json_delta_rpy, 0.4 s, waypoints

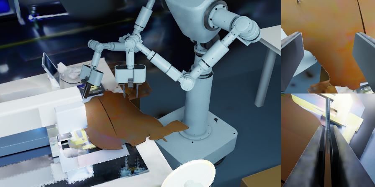R 711 -237 119, 49 12 -86, 19 -98 -4, 4. L 588 64 249, 1 0 -100, 82 -58 1, 59. Base. Head -15 53. Camera 1477 1308 1367, -49 -64 -59, -79 61 0

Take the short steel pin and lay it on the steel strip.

{"right": {"position": {"x": 35.1, "y": -193.1, "z": -55.6}, "rotation": {"roll": -1.7, "pitch": -1.9, "yaw": -23.1}, "grip": 0.00}, "left": {"position": {"x": -0.1, "y": -0.4, "z": 0.2}, "rotation": {"roll": 0.1, "pitch": 0.0, "yaw": 0.0}, "grip": 0.66}, "base": {"forward": 0.0, "left": -0.1, "turn_left": 0.1}}
